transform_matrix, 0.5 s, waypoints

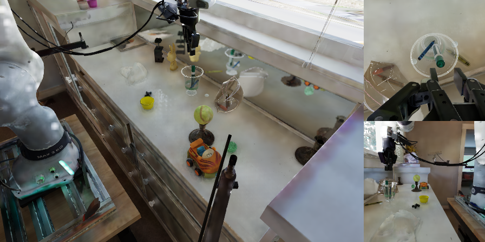R 593 13 201, 6 -2 -100, 34 94 0, 30. Camera 57 -613 587, 45 57 -69, 79 -62 0
matrix: -0.938 0.341 0.058 0.593 0.341 0.940 -0.024 0.013 -0.062 -0.003 -0.998 0.201; gripper: 0.030

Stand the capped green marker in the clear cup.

matrix: -0.938 0.340 0.064 0.597 0.339 0.940 -0.022 0.014 -0.068 0.001 -0.998 0.202
